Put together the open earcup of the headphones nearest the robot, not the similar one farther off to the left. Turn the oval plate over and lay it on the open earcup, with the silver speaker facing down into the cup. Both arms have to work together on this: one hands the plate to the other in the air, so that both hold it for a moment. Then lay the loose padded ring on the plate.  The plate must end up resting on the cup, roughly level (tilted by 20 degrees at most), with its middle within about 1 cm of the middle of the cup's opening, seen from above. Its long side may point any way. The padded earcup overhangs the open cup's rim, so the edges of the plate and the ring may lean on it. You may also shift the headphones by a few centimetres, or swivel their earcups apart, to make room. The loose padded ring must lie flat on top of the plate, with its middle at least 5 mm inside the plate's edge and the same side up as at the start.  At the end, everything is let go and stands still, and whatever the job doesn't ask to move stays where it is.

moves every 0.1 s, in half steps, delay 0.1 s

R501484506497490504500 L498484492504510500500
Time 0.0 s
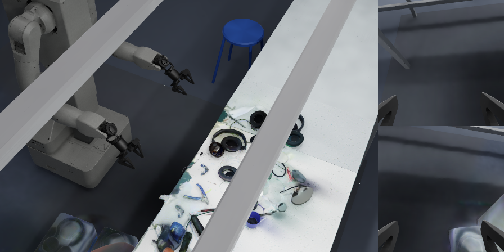C549 R434979598566563459458486410089e303944671 L499976725573561469453512413089e362945789 E500538

R499466507496480505500 L495470482508518503500
R496438509489464510500 L497444472517532503500
R490422503484454513500 L502422465521540501500
R492416515483446515500e442452352 L504414455525546501500
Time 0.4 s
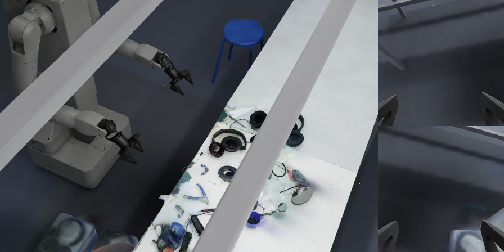C549 R435974603569565469474483405089e298943663 L496972720564566462439515422089e368943796 E500538

R493412526481440516500e448440338 L505416453527546500500e630456575
R496416531480434517500e457426329 L503428449528550502500e639446570
R495422530478430518500e467412321 L503434449528552502500e647434564
R493428530477424521500e478400318 L505442448528552502500e650426551
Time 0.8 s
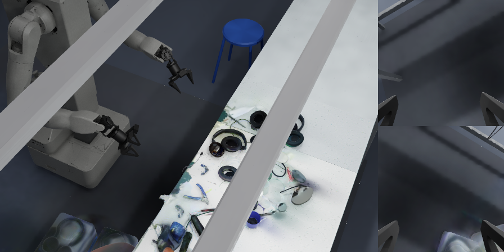C549 R435965608571569484502476403089e292936644 L494961710550574455419522446089e388937807 E500538

R491430534475420522500e490390319 L507444447530552501500e652418534
R490430537476416523500e502384324 L507448443530554501500e652410516
R490430537474414524500e516380334 L504450437530556502500e653404500
R489430535473414523500e530382348 L502448434533560503500e655396486
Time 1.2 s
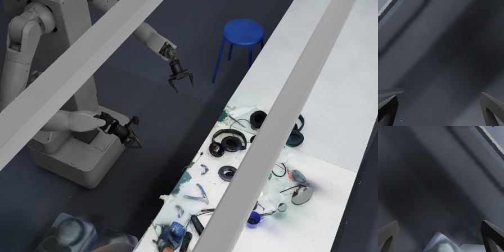C549 R435958615567574503536470412089e291926624 L492954701536581453407526474089e408926812 E500538

R489430531473416523500e540388367 L503442427535564502500e656390467
R490430525474422520500e549400389 L502438420538570503500e658382448
R494432523476426519500e558414412 L501436414540576504500e657378429
R497434529478426518500e565428429 L499432411543580505500e655374407
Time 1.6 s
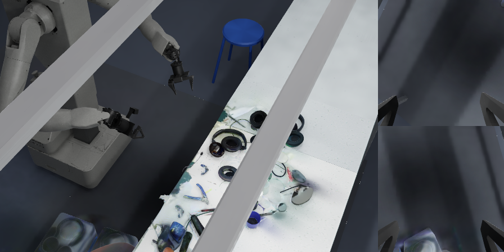C549 R433951623554582520572468438089e296912607 L491950692523586455403525498089e423917809 E500538

R498434530478426518500e572440443 L499428406547586505500e649370388
R500434531478428518500e578450455 L499424402550590506500e644366368
R503434532479428515500e583458464 L499420397552594505500e638362348
R505434531479428515500e587462473 L497414389555600506500e630358328
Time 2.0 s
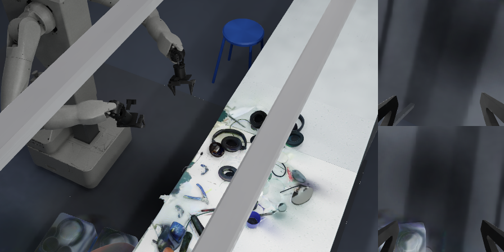C549 R432944631535589530592473473089e306905599 L489946684510591460405521524089e435908802 E500538

R507436532480430515500e590464479 L495410386556602505500e622352312
R511440530483440511500e583466482 L499410393555598503500e608352312
R512448528487450509500e573466485 L502412398555594501500e596354314
R513458516489466505500e554468486 L504416412549584500500e581362333
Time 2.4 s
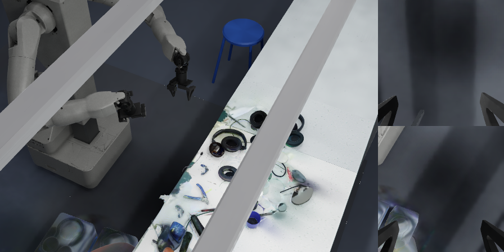C549 R431937637513594530597482514089e318899596 L487942673497596471416513552089e445899789 E500538

R513466507494480501500 L507422427544572498500e566372352
R504480500497492499500 L512432444534556496500e551396384
R502492499 L513442460525538496500e535420415
L512456471513522495500e521446444
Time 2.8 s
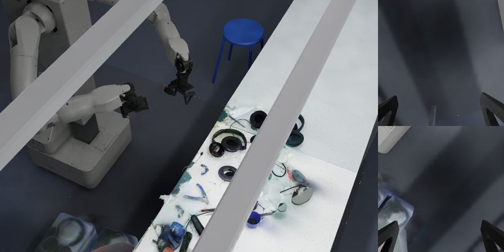C549 R433932639509596528595484527089e325896594 L486937666490599489433502575089e453887774 E500538

R497496499 L507470478503508496500
R498496496 L498492492
R498496496 L496508500
R499498498 L496508500
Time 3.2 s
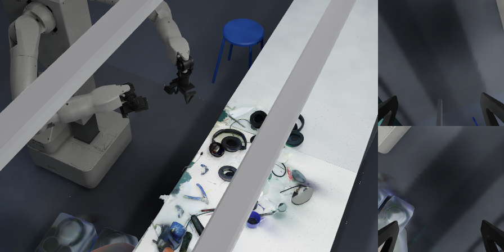C549 R433932639508596528595484527089e325896594 L488930662492599493438501579089e455881768 E500538

L495506498
L495504498
hold
hold
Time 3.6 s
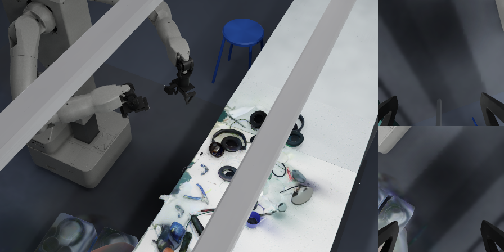C549 R433932639508596528595484527089e325896594 L488931663491599493439500579089e455881768 E500538

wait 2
B505500500
B510500500
B515500500
B518500500
B519500500
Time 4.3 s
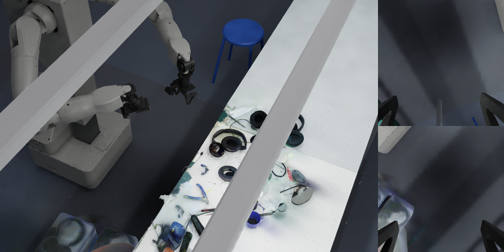C549 R434932638508596528595484527089e327896593 L489932662491599493439500579089e457881767 E500538

B519500500
B519500500
B520500500
B520500500
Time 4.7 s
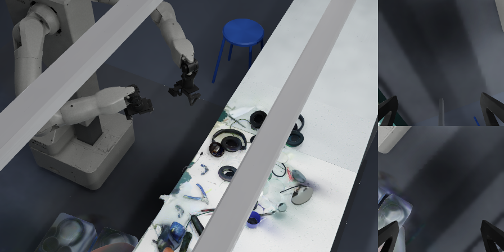C549 R439932636508596528595484527089e331896591 L494932660491599493439500579089e461881765 E500538

B520500500
B520500500
B519500500
B519500500
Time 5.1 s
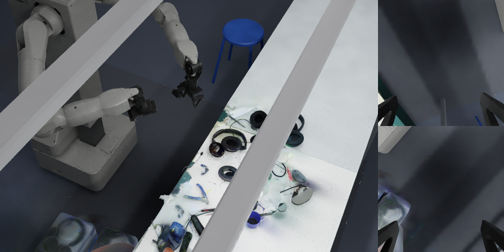C549 R443932633508596528595484527089e335896589 L498932657491599493439500579089e466881763 E500538

B519500500
B519500500
B520500500
B520500500
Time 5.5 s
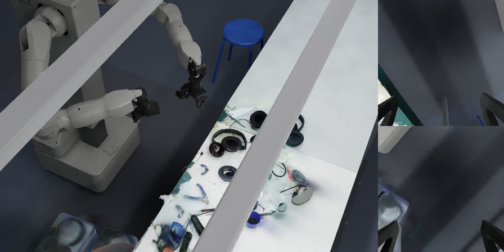C549 R447932631508596528595484527089e340896587 L502932655491599493439500579089e470881761 E500538

B520500500
B519500500
B519500500
B519500500
